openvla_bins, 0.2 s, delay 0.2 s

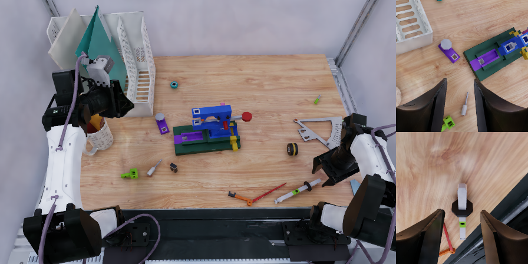R 398 143 917, 9 48 87, 41 78 -47, 43. L -211 -85 829, 46 -37 80, 89 17 -43, 29. Camera 920, -1 -53 -85

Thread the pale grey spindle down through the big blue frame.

128 128 128 128 128 128 133 122 145 126 128 115 133 85
